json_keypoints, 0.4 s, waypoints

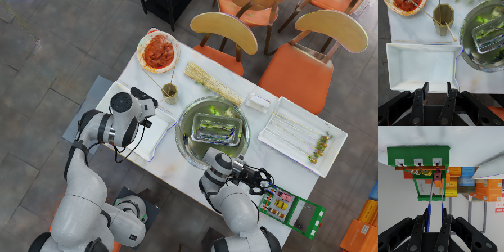R 452 -241 162, 6 -99 -10, 100 6 0, 36. L 400 431 279, -1 0 -100, 0 -100 0, 45. Camera 352 144 1475, 12 8 -99, 52 -85 0
{"right": {"points": [444.7, -121.7, 174.3, 424.1, -242.6, 161.9, 480.0, -239.1, 162.0]}, "left": {"points": [401.3, 430.8, 398.6, 400.4, 398.6, 278.5, 400.2, 464.0, 278.7]}}

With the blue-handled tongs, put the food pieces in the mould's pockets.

{"right": {"points": [442.7, -123.6, 171.7, 425.2, -244.8, 159.6, 479.4, -240.4, 160.1]}, "left": {"points": [401.2, 430.7, 398.6, 400.3, 398.6, 278.5, 400.3, 464.0, 278.8]}}
